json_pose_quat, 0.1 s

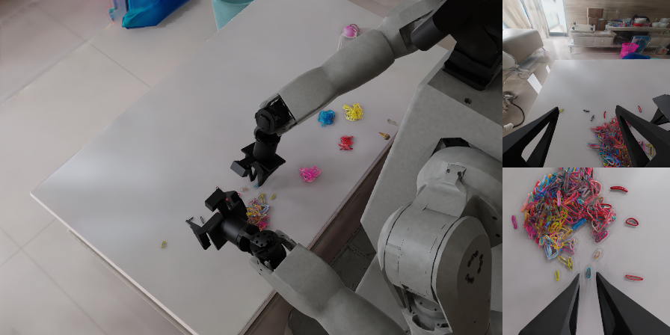R 451 36 28, -6 35 -93, 99 -6 -9, 24. L 446 237 158, 93 -2 -36, -2 -100 2, 89. Camera 21 564 1209, 34 -40 -85, -76 -65 0
{"right": {"position": [0.451, 0.036, 0.028], "rotation": [0.153, -0.720, -0.669, -0.098], "gripper": 0.024}, "left": {"position": [0.446, 0.237, 0.158], "rotation": [0.013, 0.824, -0.002, 0.567], "gripper": 0.089}}

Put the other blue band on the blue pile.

{"right": {"position": [0.451, 0.038, 0.017], "rotation": [0.153, -0.720, -0.670, -0.099], "gripper": 0.025}, "left": {"position": [0.447, 0.235, 0.159]}}
